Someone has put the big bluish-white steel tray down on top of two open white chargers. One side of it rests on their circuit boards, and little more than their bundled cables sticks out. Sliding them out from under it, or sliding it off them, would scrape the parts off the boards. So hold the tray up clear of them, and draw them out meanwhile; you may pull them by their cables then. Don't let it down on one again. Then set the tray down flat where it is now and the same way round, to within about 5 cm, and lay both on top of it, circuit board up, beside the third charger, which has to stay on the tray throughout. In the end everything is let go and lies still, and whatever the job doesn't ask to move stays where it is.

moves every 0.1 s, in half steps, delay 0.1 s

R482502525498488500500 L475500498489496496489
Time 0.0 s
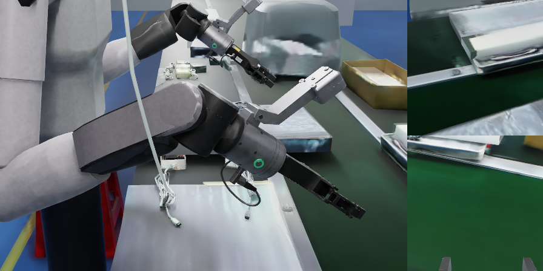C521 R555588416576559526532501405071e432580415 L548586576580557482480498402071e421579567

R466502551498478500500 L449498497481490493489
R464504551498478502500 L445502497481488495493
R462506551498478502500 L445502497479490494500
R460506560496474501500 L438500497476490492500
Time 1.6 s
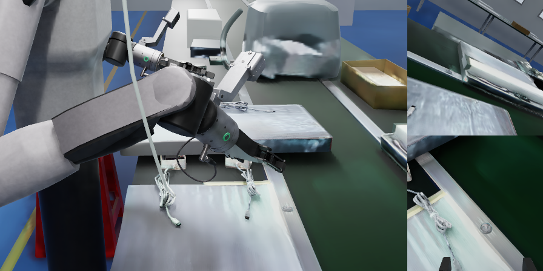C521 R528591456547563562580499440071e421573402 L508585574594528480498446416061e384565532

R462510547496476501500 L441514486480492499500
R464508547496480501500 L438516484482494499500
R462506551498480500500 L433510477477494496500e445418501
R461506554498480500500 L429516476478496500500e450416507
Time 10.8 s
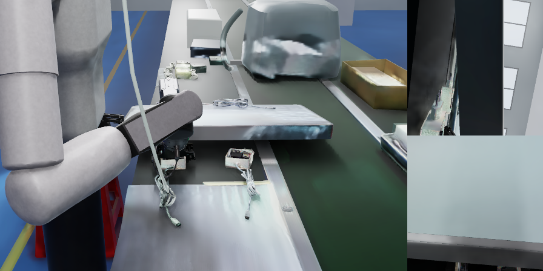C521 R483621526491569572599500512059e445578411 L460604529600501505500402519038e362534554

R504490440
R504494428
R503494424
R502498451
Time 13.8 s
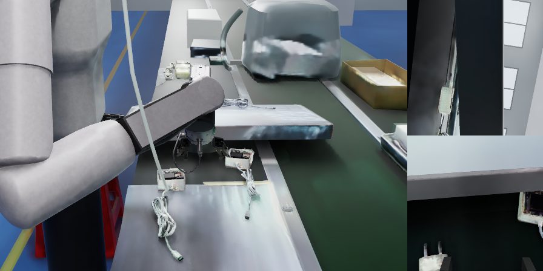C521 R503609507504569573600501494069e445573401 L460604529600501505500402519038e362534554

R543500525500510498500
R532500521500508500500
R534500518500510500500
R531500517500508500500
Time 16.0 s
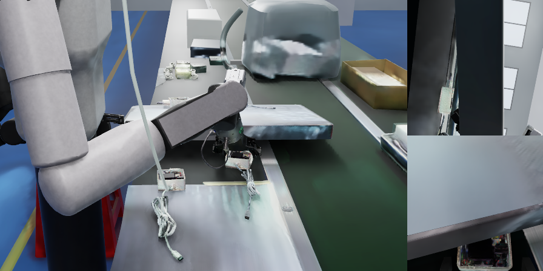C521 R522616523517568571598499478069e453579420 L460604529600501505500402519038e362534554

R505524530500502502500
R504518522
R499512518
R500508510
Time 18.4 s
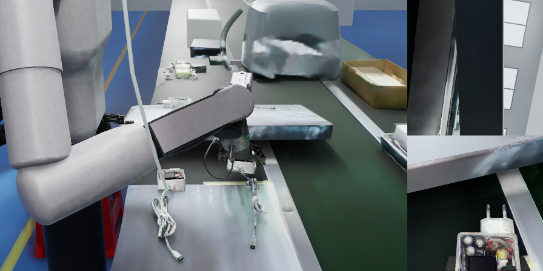C521 R523610502516569571597501477059e450575406 L460604529600501505500402519038e362534554

R506406499
R506414499
R506450499
R506480499
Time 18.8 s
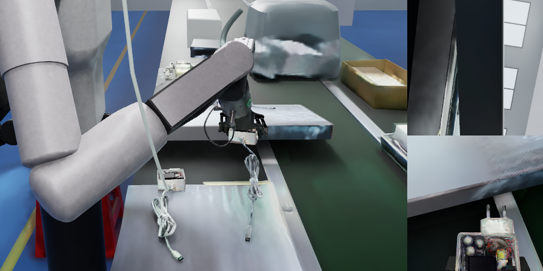C521 R523593502516569571597500477059e455573404 L460604529600501505500402519038e362534554

hold
hold
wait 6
R491500528500496500490 L496516503506502499490
R479502556500494500490 L491532506512504500490
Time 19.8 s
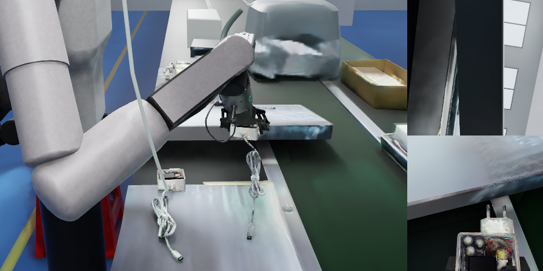C521 R524592502517569571597500477059e456572404 L460605529600500504500402518038e362534554

R482502548 L495526505510502500490
R482502548502494500490 L499522504508502499490
R482504558500494500490 L499528504512502498490
R472504574500492500490 L497536507514502500490
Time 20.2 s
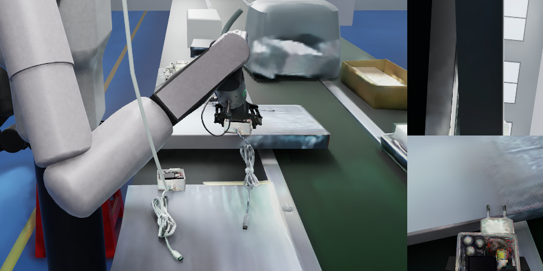C521 R520592512514569571598500481059e459574409 L458611530600501502500401512038e364537554

R484500547 L501520504508502499490
R484500545500496500490 L503514504506500499490
R482504558500494500490 L502518502508500499490
R470502574502490500490 L502524502508500499490
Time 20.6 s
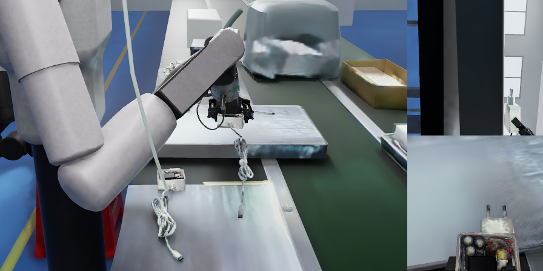C521 R516593523511569572599500485059e462575416 L457615530600501501501400506038e365541553

R484502547 L502514502
R482502548500496500490 L504510501
R480504558498496500490 L504512501504498499490
R470502572500492500490 L504514501506498499490
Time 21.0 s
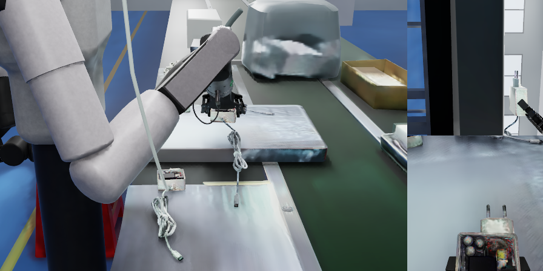C521 R512594534508569572599500489059e464576424 L457618530600500501500400503038e366543552

R484500547e501504540 L503510504
R484502547500494500490e501504540 L503506504
R476502561500492502490 L503504504
R468502575502492502490 L503506504
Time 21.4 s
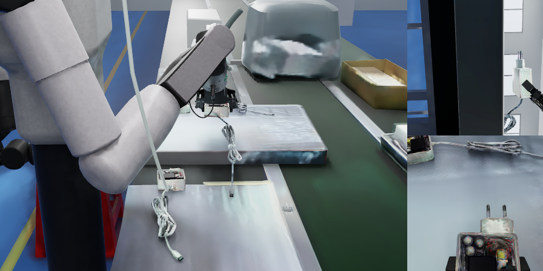C521 R508594544505569572600500493059e465577433 L457619530600500501500400501038e367545552

R482500550 L502506502
R482504548500494500490 L502504502502500502523
R480508560500492498490 L503504504502500502523
R472504572500490498490 L503502504502500500520
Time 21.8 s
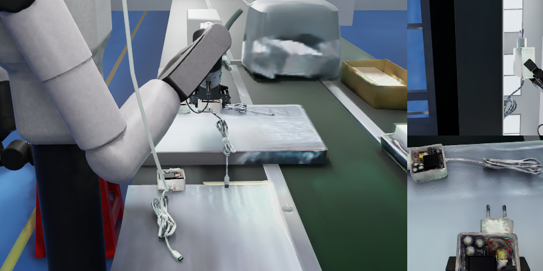C521 R504595555502569573600501497059e466576441 L457620530600500501500400501047e367545551

R477516569500494500490e512488545 L501504504502500502505
R483526568e508488543 L501504504
R488526549
R491532542
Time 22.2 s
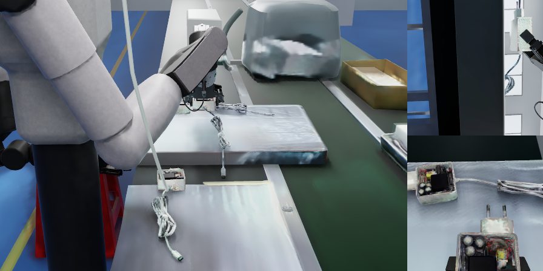C521 R501599568500569573600500500059e467574450 L457620530600500501500400500059e367545551

R495544543
R494552538 L486500500
R497546529 L471500499
R501534516 L457502499
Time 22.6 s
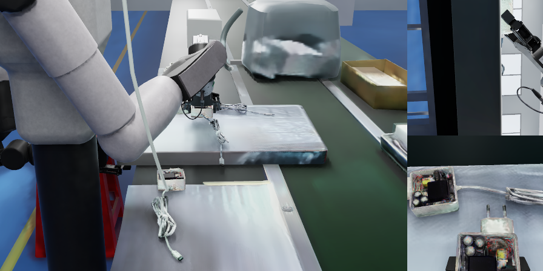C521 R500607576499568573600501500059e468573454 L456620530600500501500400500059e367545551

R501526508 L453504500
R499516506 L453504500
R499510504 L457504499499498506500
R498504502500498498514 L464504500499498506500
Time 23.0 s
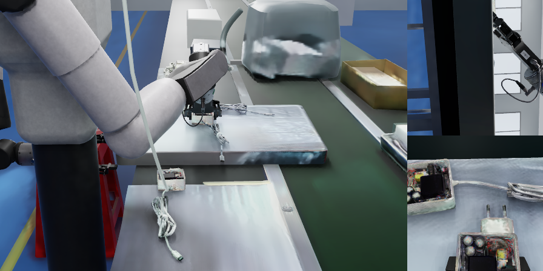C521 R500611577499569573600501500059e471571454 L448620530600500500500400500059e365542551

R498502502500498498512e517492495 L469502499499498506500
R499480492500498500509e522490484 L484504499
R504462479 L492502499
R500446467
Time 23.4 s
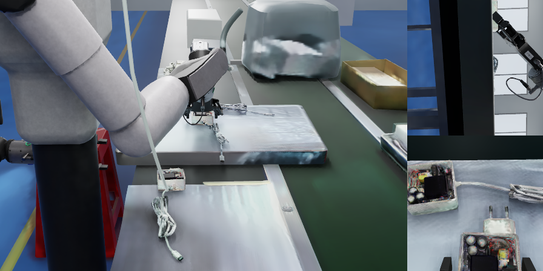C521 R499609576499569573600501501069e473570452 L443620530600503501503400500059e364540551

R497442458
R500454464
R496474454
R489490437500498500500e510500431
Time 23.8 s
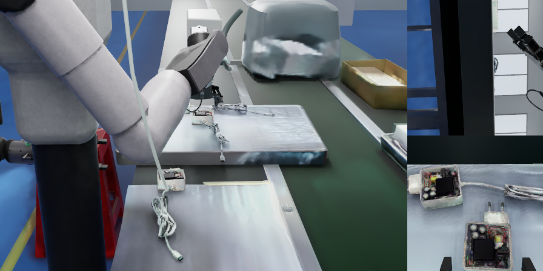C521 R499599570499569573600500501069e475570447 L443620530600503501503400500059e364540551

R483500428500496500500e509498423
R489504427
R485504427500496498500
R481506428
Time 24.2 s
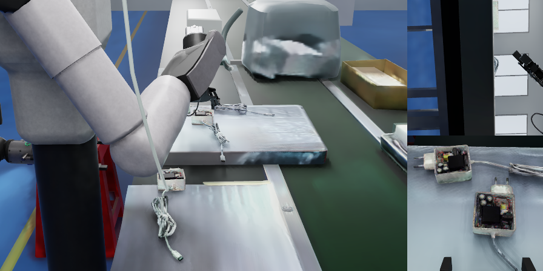C521 R496597555497568573600500504069e476570432 L443620530600503501503400500059e364540551

R485506427498498500500
R483506428498496502500
R484504430
R485506427500498500500
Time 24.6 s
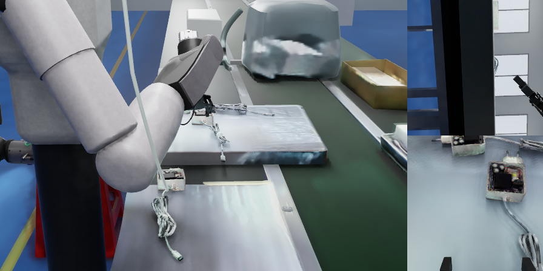C521 R493597541495569573600500506069e473569417 L443620530600504501504400500059e364540551

R481506428
R483506428500498500500
R481506428500496500500
R483506426
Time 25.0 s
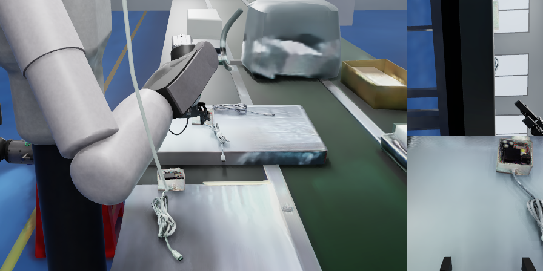C521 R490597527494568573600499509069e468566403 L443620530600504501504400500059e364540551

R483506426498498500500
R483508428498496502500
R485510425
R487510425498498500500
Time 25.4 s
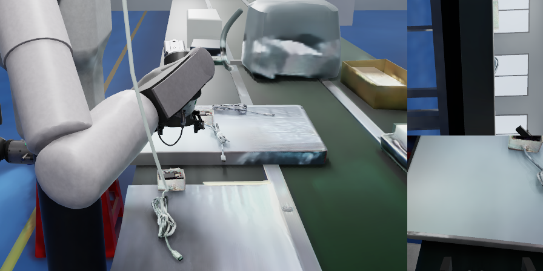C521 R487598512492568573599500511069e462559390 L443620530600504501504400500059e364540551

R489520427
R496528430
R497530434
R496522456e472480477
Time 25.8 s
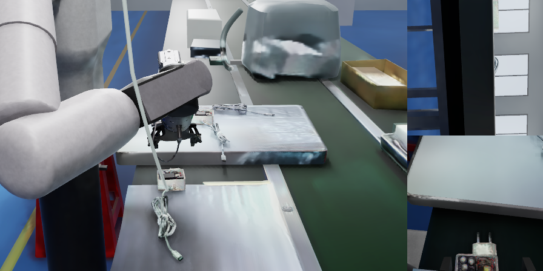C521 R485600499491568573599499513069e455551379 L443620530600504501504400500059e364540551

R498522464e475486484
R498520468
R500522465
R499518474
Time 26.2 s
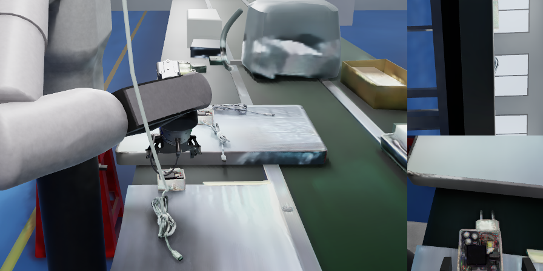C521 R486604492491568573599499512069e450546375 L443620530600504501504400500059e364540551

R498516478
R499514482
R499512484
R498510486
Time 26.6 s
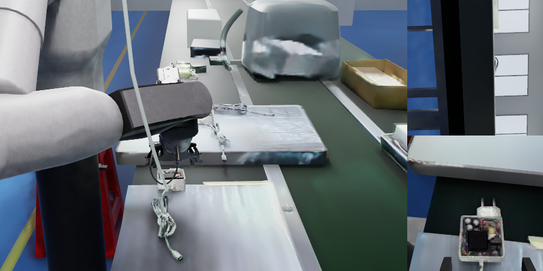C521 R486606488491568572599499512069e449544373 L443620530600504501504400500059e364540551

R498510486
R500510486
R500508488
R499506494
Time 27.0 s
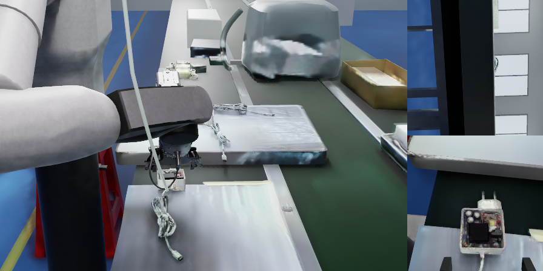C521 R486607485491568572599499512069e448542372 L443620530600504501504400500059e364540551

R498506498
R498504498
R498504498
R498504500
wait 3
R496520523
R493540544
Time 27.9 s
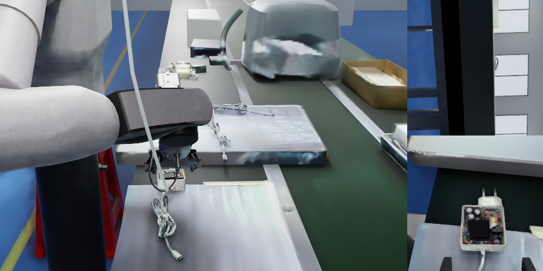C521 R486609485491569572599500512069e448543372 L443620530600504501504400500059e364540551

R492526536
R495522531
R500530535500498500500
R495530539
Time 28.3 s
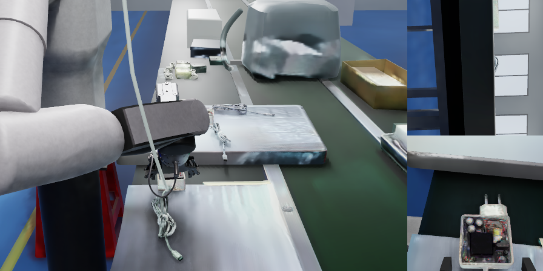C521 R484615492491569572599500513069e449550377 L443620530600504501504400500059e364540551

R498526535
R500518524
R501512518
R502508510
